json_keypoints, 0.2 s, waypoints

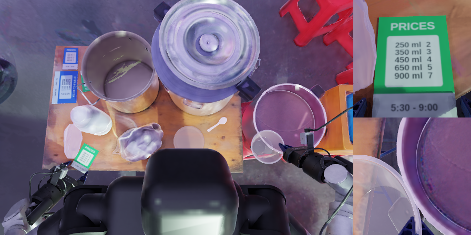R 200 -446 112, 54 33 -78, 12 -94 -32, 3. L 105 440 15, 63 -34 -70, -48 -88 0, 90. Camera 126 -6 1151, 18 0 -98, 0 -100 0
{"right": {"points": [135.0, -485.6, 204.9, 198.2, -435.3, 115.4, 200.9, -456.6, 108.2]}, "left": {"points": [29.5, 480.6, 98.3, 78.9, 391.2, 14.7, 131.3, 488.1, 14.6]}}

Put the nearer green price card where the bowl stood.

{"right": {"points": [135.5, -485.5, 204.4, 198.9, -436.7, 114.5, 201.3, -455.5, 108.1]}, "left": {"points": [36.1, 475.7, 93.4, 85.1, 387.5, 8.4, 137.1, 483.7, 8.9]}}
